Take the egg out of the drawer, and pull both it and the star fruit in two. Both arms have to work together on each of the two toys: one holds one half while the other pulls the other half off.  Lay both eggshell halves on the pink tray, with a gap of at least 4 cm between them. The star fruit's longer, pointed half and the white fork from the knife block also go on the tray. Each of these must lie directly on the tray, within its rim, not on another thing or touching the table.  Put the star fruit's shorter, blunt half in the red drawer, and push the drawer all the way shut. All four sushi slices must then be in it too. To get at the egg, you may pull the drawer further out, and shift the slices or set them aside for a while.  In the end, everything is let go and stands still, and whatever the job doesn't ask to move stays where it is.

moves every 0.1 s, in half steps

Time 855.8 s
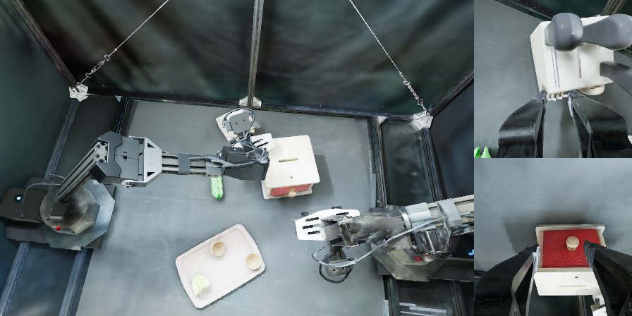C566 R554706303496594534401502485044 L504714364479564574592487538019

L523448467
L530440457504504498506
L530436451504504498500
L530436453
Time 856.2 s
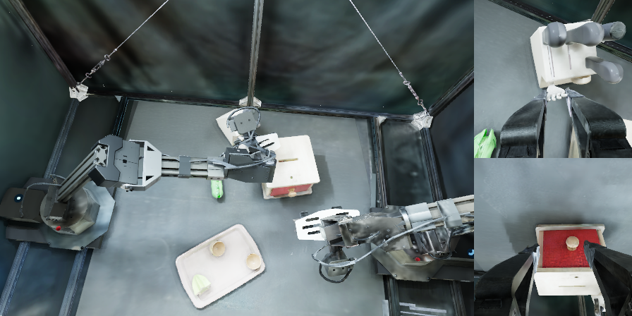C566 R554706303496594534401502485044 L508706359479564574591487538018

L530440453
L528444455
L528444455
L519462467
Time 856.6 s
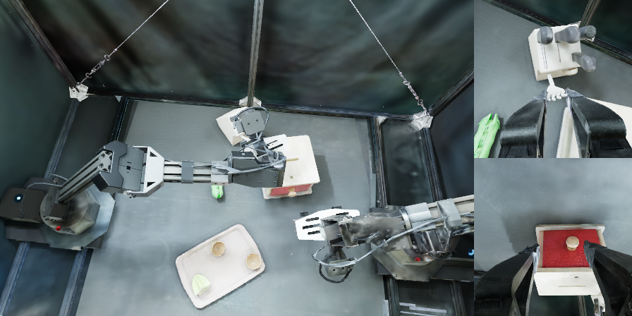C566 R554706303496594534401502485044 L511697353479564574591487538018

L513478479
L509490486
L506492490
L506494492
